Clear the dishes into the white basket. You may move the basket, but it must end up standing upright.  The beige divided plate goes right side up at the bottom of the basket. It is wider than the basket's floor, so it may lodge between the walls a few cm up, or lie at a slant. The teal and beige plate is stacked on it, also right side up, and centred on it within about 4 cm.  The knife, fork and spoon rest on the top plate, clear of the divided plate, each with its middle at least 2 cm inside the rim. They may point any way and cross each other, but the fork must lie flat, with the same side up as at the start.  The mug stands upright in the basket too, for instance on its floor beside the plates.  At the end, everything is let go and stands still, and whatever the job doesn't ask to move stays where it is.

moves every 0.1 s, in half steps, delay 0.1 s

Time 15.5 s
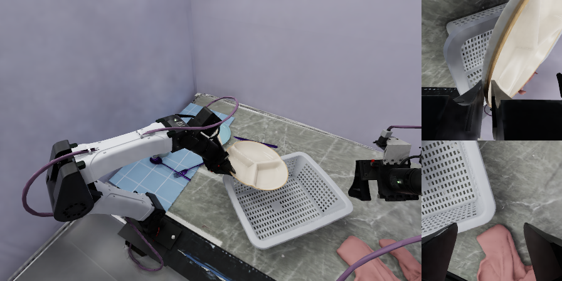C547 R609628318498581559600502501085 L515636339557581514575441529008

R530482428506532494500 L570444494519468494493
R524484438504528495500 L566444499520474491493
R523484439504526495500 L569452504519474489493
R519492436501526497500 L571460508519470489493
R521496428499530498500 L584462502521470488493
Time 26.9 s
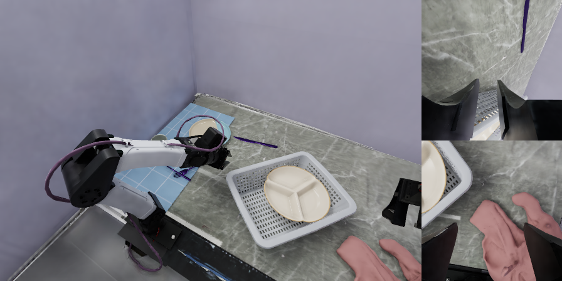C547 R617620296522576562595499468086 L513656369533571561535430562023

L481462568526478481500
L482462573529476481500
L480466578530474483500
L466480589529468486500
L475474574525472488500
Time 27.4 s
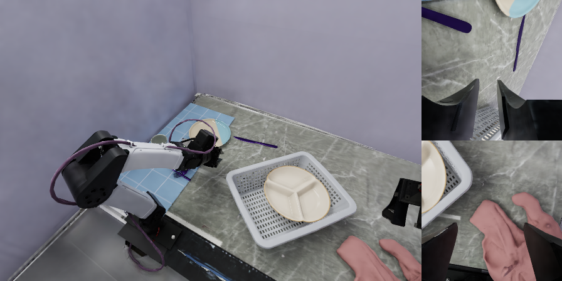C547 R617620296522576562595499468086 L505661376526569567527428564023

L481466575529474486500
L484460573530476483500
L480466574528474484500
L478468570527474487500
L492458562527480487500
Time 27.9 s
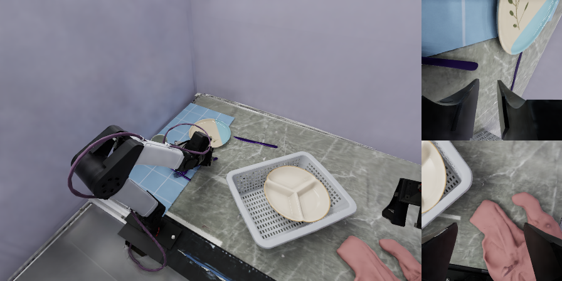C547 R617620296522576562595499468086 L497667383516568571520427565023

L497452559528482484500
L498452557526482485500
L496454553524484486500
L497454550525484488500
L497454548525484488500
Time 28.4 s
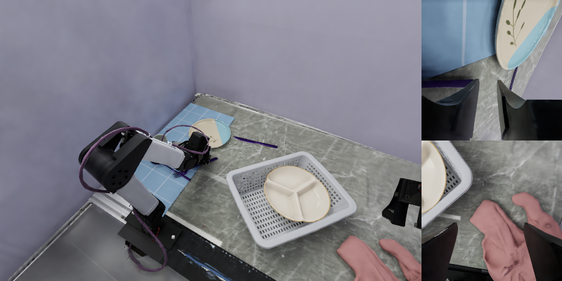C547 R617620296522576562595499468086 L494669388511566574515425565023

L497456548525486488500
L497456548524486489500
L498452545523486487500
L505448541523488487500
L508446539523490487500
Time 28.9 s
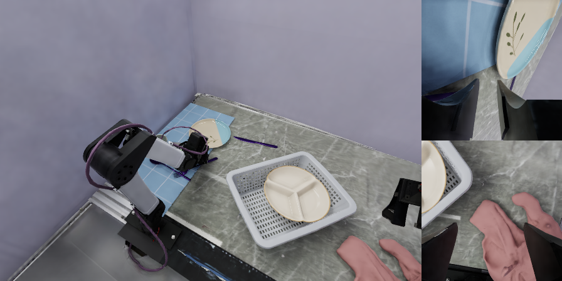C547 R617620296522576562595499468086 L492671390508566575513425565023

L509446536523492487500
L509448536524492489500
L509448536524492489500
L509452532519492489500
L508460526516494491500
L508468518512496493500
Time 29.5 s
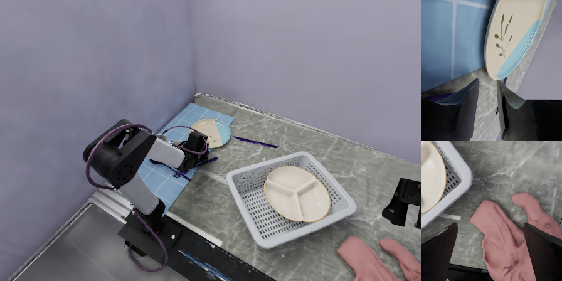C547 R617620296522576562595499468086 L492668392507561579510421561023

L510474513509498495500
L508480509507500496500
L507484508
L506488506
L505492501
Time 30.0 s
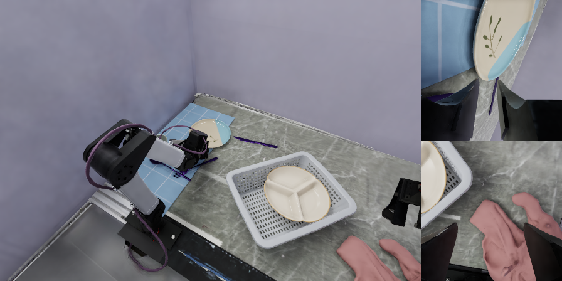C547 R617620296522576562595499468086 L492665395507557582506418557023

L504496500
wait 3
L501512502
L500524504
L500544509
L500564509
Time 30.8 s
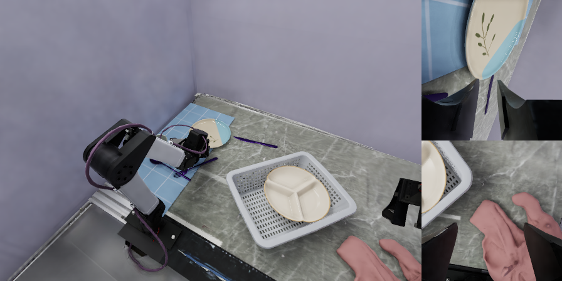C547 R617620296522576562595499468086 L493663396508555583505417555023

L498572508493502504500
L498564504495504503500
L499550505497504502500
L500542504497506502500
L500536507495506503500
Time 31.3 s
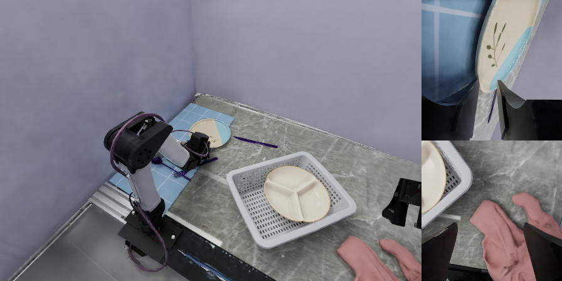C547 R617620296522576562595499468086 L493671399507556583504417555023

L501528513495506503500
L503524514496506505500
L507520517496506505500
L505522509496506505500
L503520505496506505500
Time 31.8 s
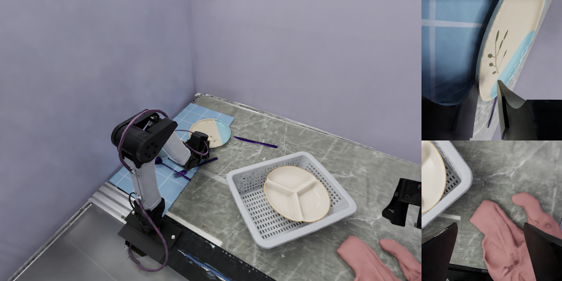C547 R617620296522576562595499468086 L493673402507556583504417556023

L501518502496506505476
L503518501496506505476
L503516501497504502485
L504510502498504501495
L504508502499504503495
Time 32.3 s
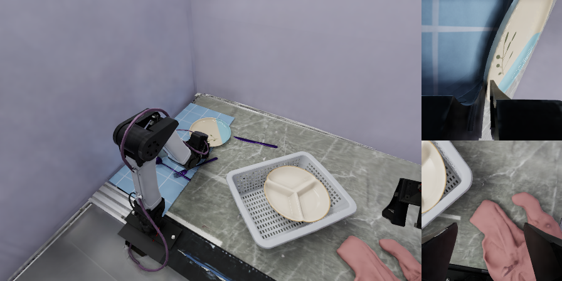C547 R617620296522576562595499468086 L493675403507558581505418557005

L504504500501504502495
L502494496
L500482493
L499466489
L498448485
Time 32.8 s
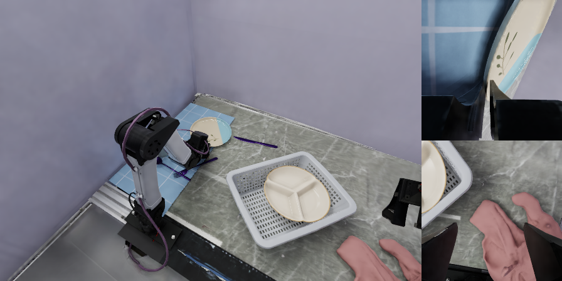C547 R617620296522576562595499468086 L494675403508558581506418557005

L496432484
L498420488
L502416496507498496495
L509412504511496491495
L514418513515496489495
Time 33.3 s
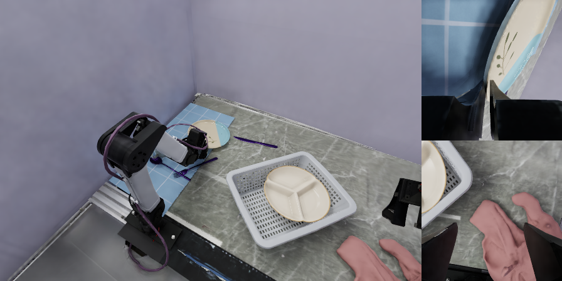C547 R617620296522576562595499468086 L491671398505564577511423563005

L515424519518496487495
L516428523522496485495
L515428526522494483495
L516428528523494484495
L516428528523494484495
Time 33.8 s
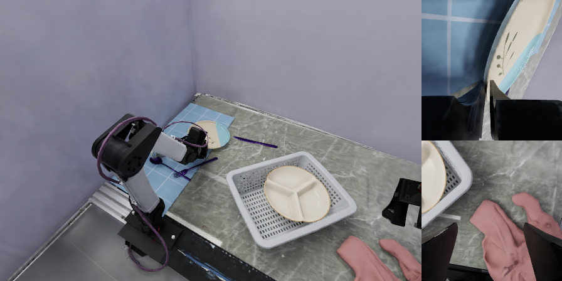C547 R617620296522576562595499468086 L491670396505566575513425565005

L515432526522496485495
L512442525518494487495
L507460521515494489495
L503480514508494493495
L501494506504496495495
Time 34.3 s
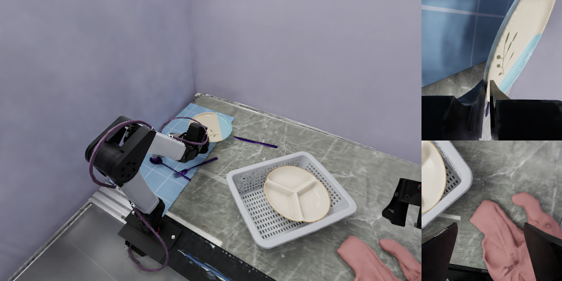C547 R617620296522576562595499468086 L493662399508559580508419558005

hold
hold
L499506498
L499508498
L498508497
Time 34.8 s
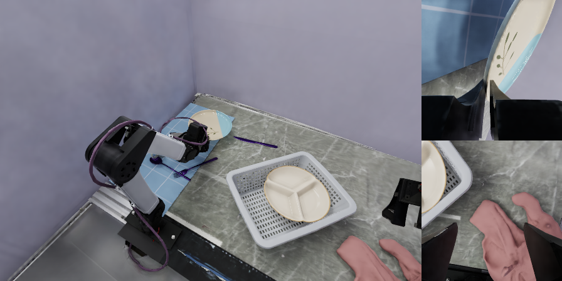C547 R617620296522576562595499468086 L493661400508557582505418557005

L498510497
L498510497
L498510497
L511500480497510502495
L525488463495518503495
L541476442495528503495
L552464426494536501495
L550464426492538502495
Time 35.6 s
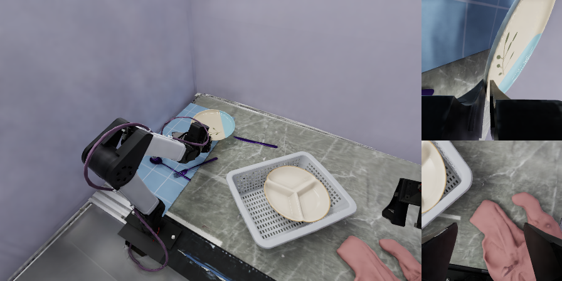C547 R617620296522576562595499468086 L497658397513556582508417556005

L549472421490540506495
L547480418487540510495
L551480416487542510495
L555468415489544509495
L558456421491544505495
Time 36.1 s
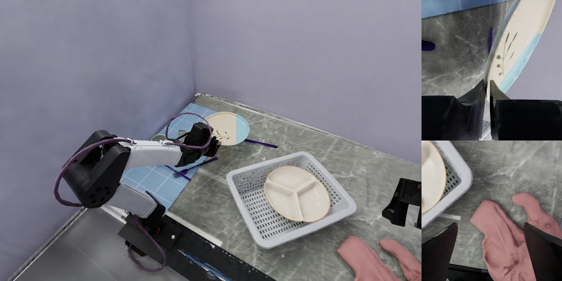C547 R617620296522576562595499468086 L506651384529558576519419555005

L558450421491544505495
L560452420491544505495
L558458416491546505495
L554462414492546507495
L552466410491546508495
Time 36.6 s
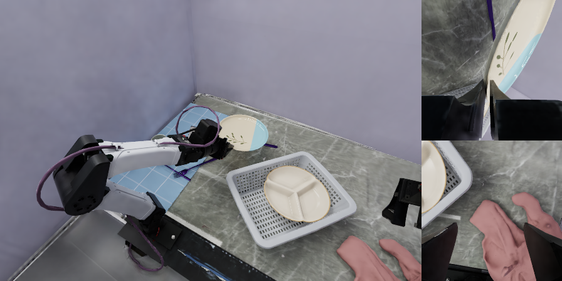C547 R617620296522576562595499468086 L517642372545560567532420550005

L554464409491546508495
L553464412492544507495
L553468412492544507495
L554476409492544507495
L551484411492544509495
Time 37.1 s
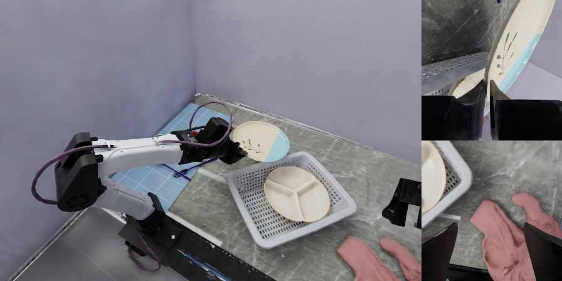C547 R617620296522576562595499468086 L528635358558561554544421543005

L555496411491546512495
L554506409492546514495
L554510409492544514495
L549512412491544512495
L544508420493540511495
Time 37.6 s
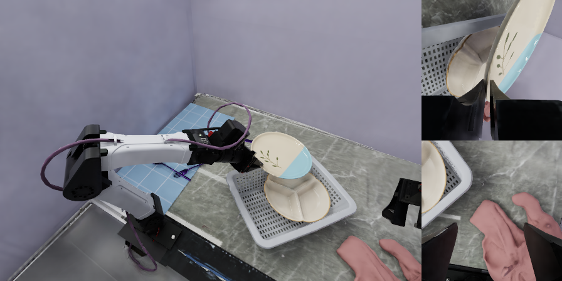C547 R617620296522576562595499468086 L539634344566564539555424533005

L539506432492536509495
L532506440493532508495
L522504453495526507495
L516504456495524507495
L514502460494522506495
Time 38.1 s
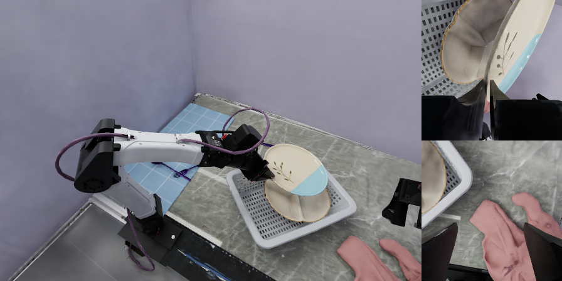C547 R617620296522576562595499468086 L546635335569567528562426526005

L515502462494520506495
L513502463494520506495
L513502463494520506495
L513502463494520506495
L511502464494520506495
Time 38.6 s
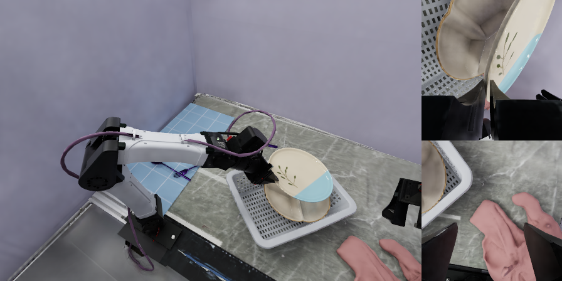C547 R617620296522576562595499468086 L548635332569568525564427523005

L506502467494518506495
L502502471494516506495
L500500475494516506495
L499500478494514506495
L499500478494514506495
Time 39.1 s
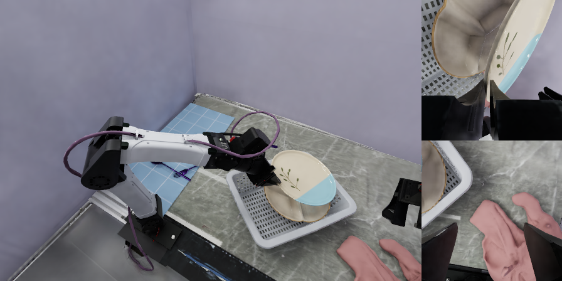C547 R617620296522576562595499468086 L550636331569568523565427522005

L500502479495512503495
L498504485495510503495
L497506490498506504495
L497504495
hold
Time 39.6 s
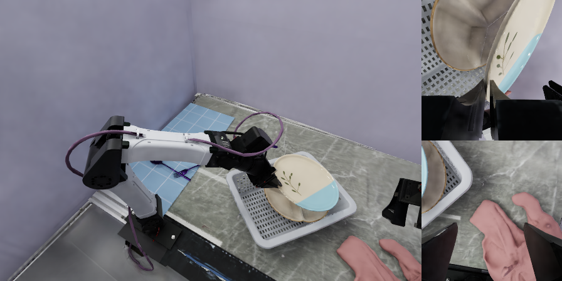C547 R617620296522576562595499468086 L549636328569570517567429520005

hold
L502496503
L502496503
L502496503
L502498503
L502508503
L502520503
L504538502499498498495
L505556504
L505570504
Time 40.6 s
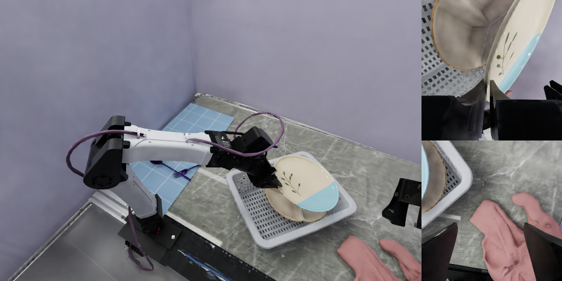C547 R617620296522576562595499468086 L550636328570570517567428519005

L503580505
L506572506
L508558507
L508538507
L506532506
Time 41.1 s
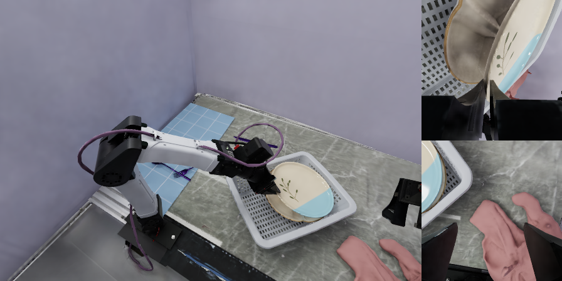C547 R617620296522576562595499468086 L551647328568571516569430520005

L503532505
L499536505
L495542503
L492546502
L492546502
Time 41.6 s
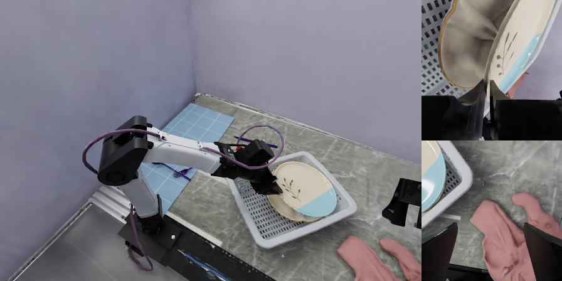C547 R617620296522576562595499468086 L554648329570569517566428519005

L490548503496498505495
L488546502496496505495
L485544502496496505495
L484540500496498505496
L485538502497498506496
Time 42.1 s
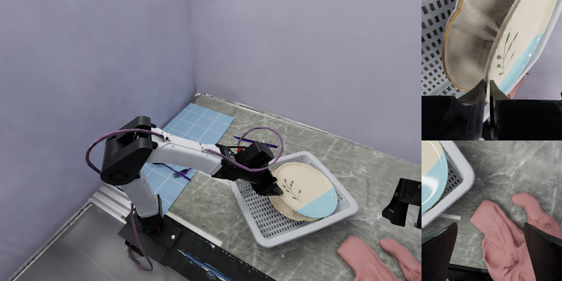C547 R617620296522576562595499468086 L554649329571568517566427519005

L485538502497498506496
L484538500497498506496
L484538500497498506496
L486536499497498506496
L487526498497498506496
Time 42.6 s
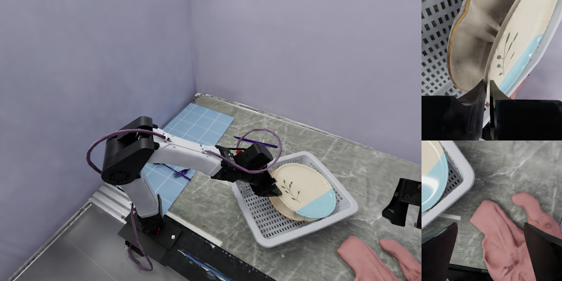C547 R617620296522576562595499468086 L554652329571569517566428520005

L490514499
L490512499
L490512499
L491512496
L491512496
L492510498
L493510500
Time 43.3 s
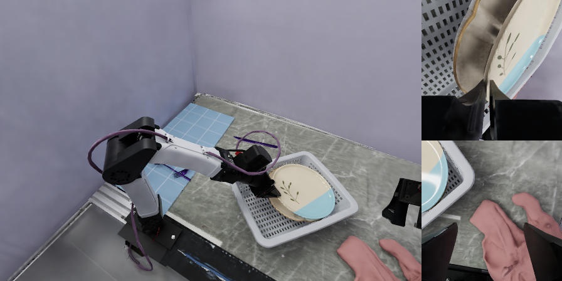C547 R617620296522576562595499468086 L554653329571569517566428520005

L493508500
L493508500
L495506499
L496506500
L495506499
L496506500
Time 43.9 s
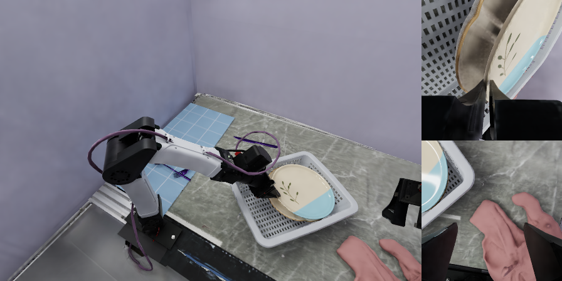C547 R617620296522576562595499468086 L553653329570570516567428521004

hold
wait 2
L501500502500500500514
L504496502
L505494501500500500512
L510490501
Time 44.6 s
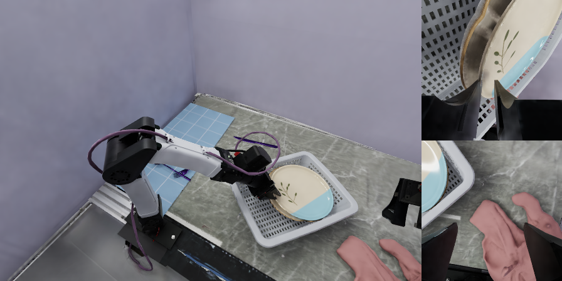C547 R617620296522576562595499468086 L552654328568571516568430521017

L507480500
L503472501
L493460500
L485448497
L476426495
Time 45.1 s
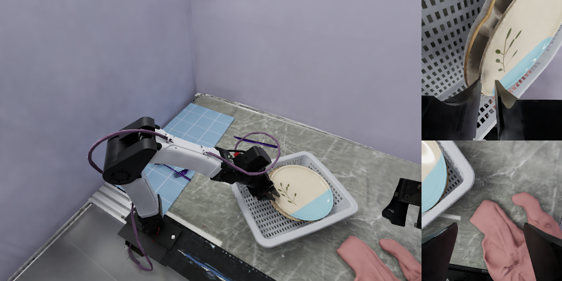C547 R617620296522576562595499468086 L551654328568572516569431521017

L473412493
L470404492501504497500
L466404492501506502500
L453426490500518509520
L438448489502528515521
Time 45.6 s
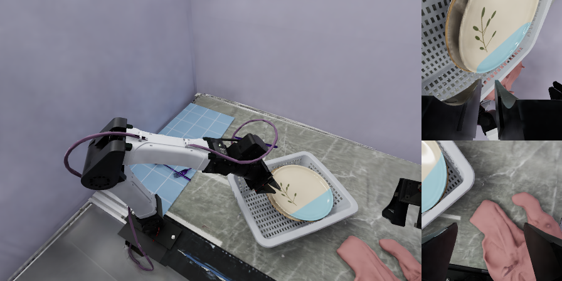C547 R617620296522576562595499468086 L548639327571569515566428521020

L420480486503540521515
L411502477502550524500
L405508471505558525500
L406506469506564522500
L408502468509566520500
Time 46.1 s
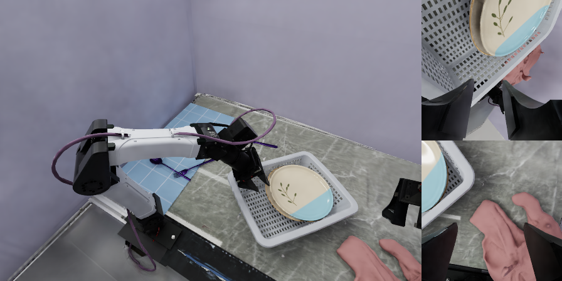C547 R617620296522576562595499468086 L536637327564577502577436507037

L407500466510568517500
L403500475513568518500
L400498486513568518500
L401496508513564515500
L401500524513562515500
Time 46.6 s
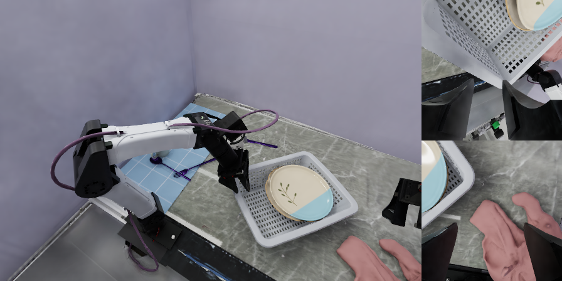C547 R617620296522576562595499468086 L521638326553584487581446477037

L418504522511552515500
L421508527507550517500
L424506532507550517500
L423502539506548515500
L421502547508548514500
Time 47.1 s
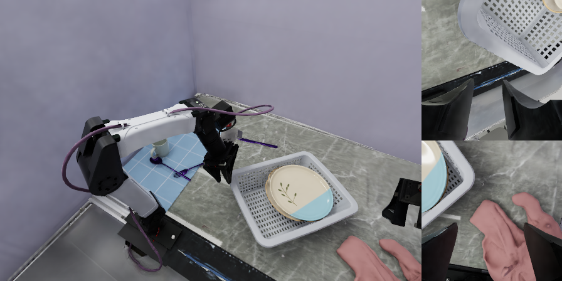C547 R617620296522576562595499468086 L507639337541590483576456452037

L417504545508550514500
L421504543510550513500
L418504547511550515500
L417504548512550516500
L419502548512548516500
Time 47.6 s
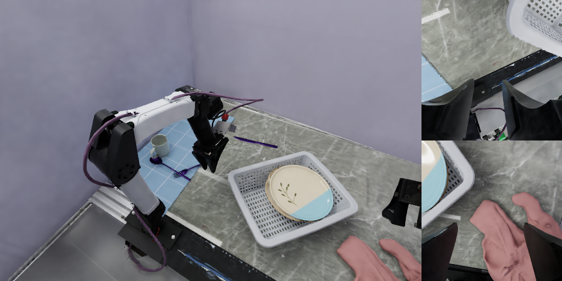C547 R617620296522576562595499468086 L496640348533593481567463435037

L416504550512548516500
L416504550512548516500
L418502549511546515500
L419502551511546515500
L420502553511548515500
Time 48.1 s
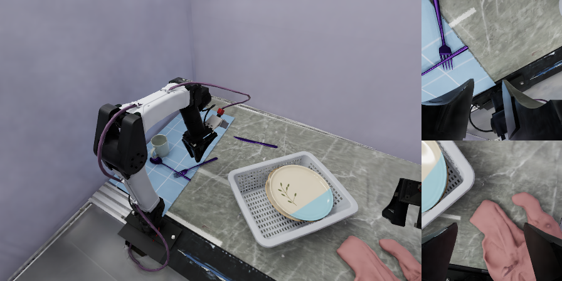C547 R617620296522576562595499468086 L484642361524596486553475419037

L423502551511546515500
L421502552510548513500
L421502552510548513500
L424500553509546511500
L425502554509546511500
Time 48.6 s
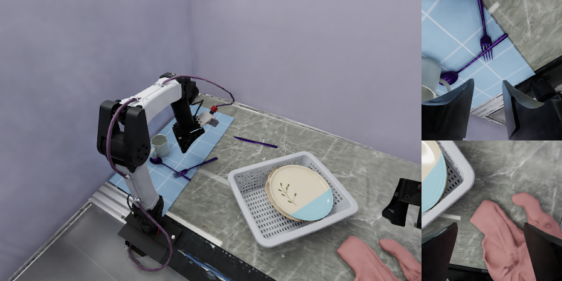C547 R617620296522576562595499468086 L471643373517598491535486407037

L426502556509548511500
L429502557509548508500
L429504561511548507500
L430504563510548506500
L435504563510546506500
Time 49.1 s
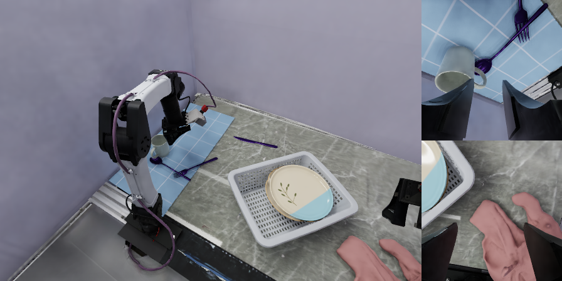C547 R617620296522576562595499468086 L458644384512599496515494401037

L440510564507542505500
L450514558505536504500
L458514552502530503500
L467514542499526503500
L476508527499520503500
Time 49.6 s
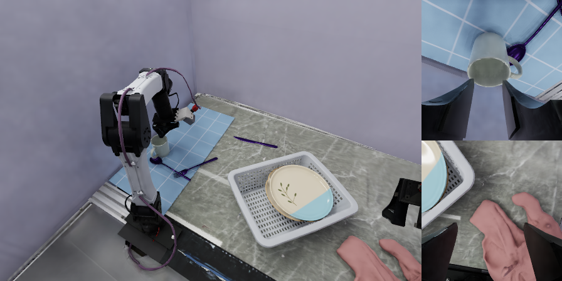C547 R617620296522576562595499468086 L449646396510599500497500400037

L481506520497516502500
L485506513497512502500
L485508513494510501500
L484510509492508502500
L486510508492506502500
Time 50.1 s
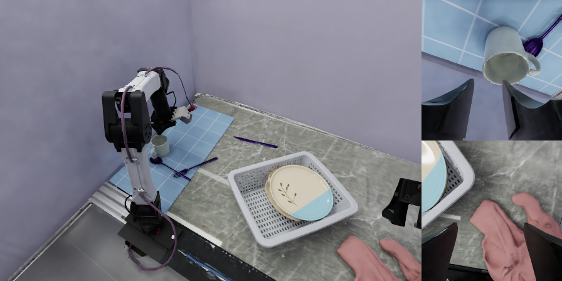C547 R617620296522576562595499468086 L446648402510599501491502400037

L488508507492506502500
L488506507494506501500
L488504502494506501500
L491504496492504502500
L493502492492504502500
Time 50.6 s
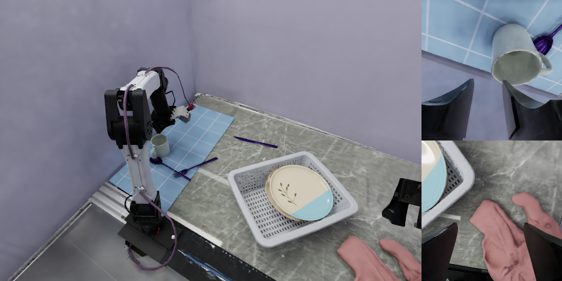C547 R617620296522576562595499468086 L444650405510599501490502400037

L495500491494504501500
L496500489492504502500
L496500489492504502500
L496500489492504502500
L497502486493502500500
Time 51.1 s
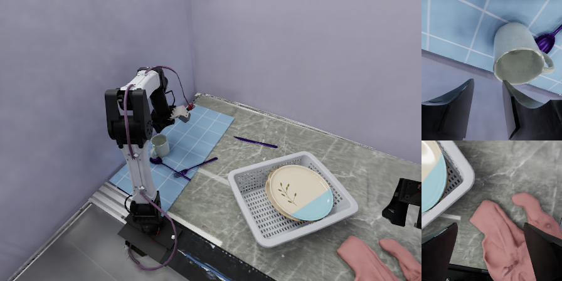C547 R617620296522576562595499468086 L444649406510600500489501401037

L498502488493502500500
L497500490
L500500496
hold
hold
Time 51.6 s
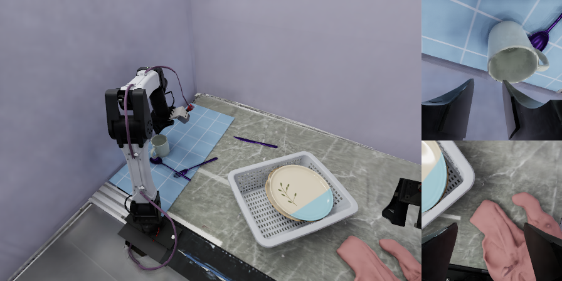C547 R617620296522576562595499468086 L444650404510599497488498401037

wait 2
L500512500
L502522499502504499500
L501538497
L501550497502506499500
L500552500
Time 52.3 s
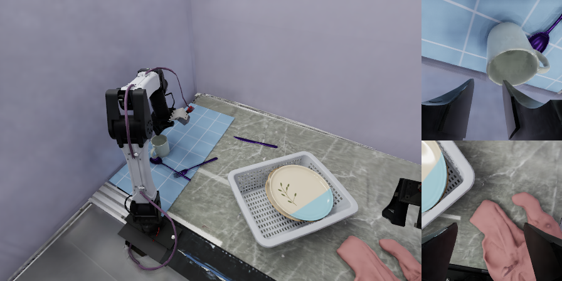C547 R617620296522576562595499468086 L444652403510599495487497401037

L501548506504504500500
L500542509506502499500
L501538506
L500530504
L501524502
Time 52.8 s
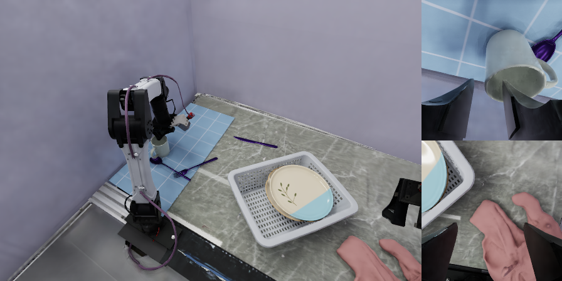C547 R617620296522576562595499468086 L443659403510599496485497401037

L501516502503500501462
L502514499502500499462
L501514497500500500476
L501514497500500500494
L501514497500500500494
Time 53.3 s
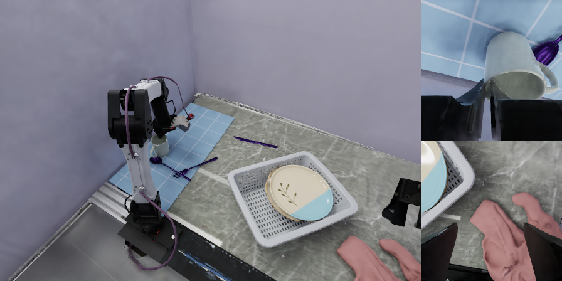C547 R617620296522576562595499468086 L443660404510599497485498401006

L502514496500500500494
L502500496
L501486497
L501462497
L502440499
L502426499
L501420497
L501442490
L501460486
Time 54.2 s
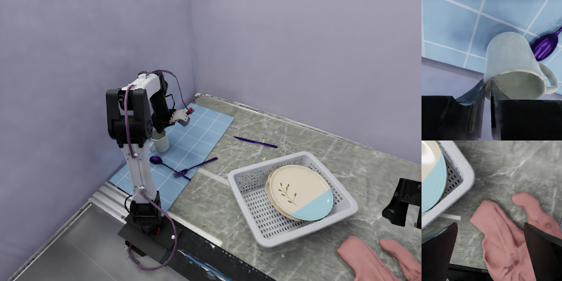C547 R617620296522576562595499468086 L443653406510600499485500401006

L501474486
L501476490
L501476495
L501476497
L501478497
